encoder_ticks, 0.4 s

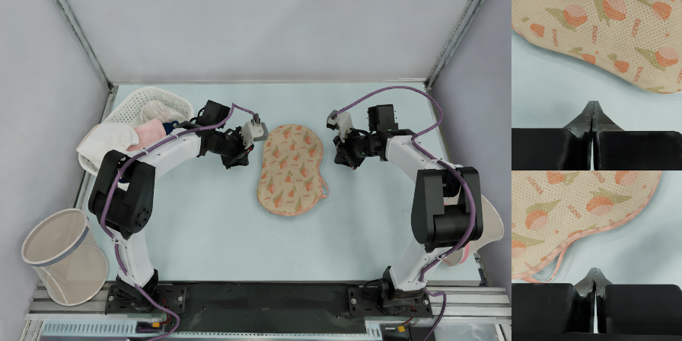R joints 4 99 64 -25 -34 -42, 384 -205 83, 38 58 -72, 82 -57 -2, 0. L joints -25 108 75 -25 31 40, 374 61 88, 21 -66 -72, -96 -29 -1, 0. Camera -174 1 963, 51 3 -86, 2 -100 -2
2090,3178,2776,1769,1667,1575,0,1761,3280,2906,1768,2406,2498,0

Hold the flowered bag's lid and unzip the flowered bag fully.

2099,3209,2827,1723,1649,1532,0,1749,3319,2961,1712,2435,2549,0
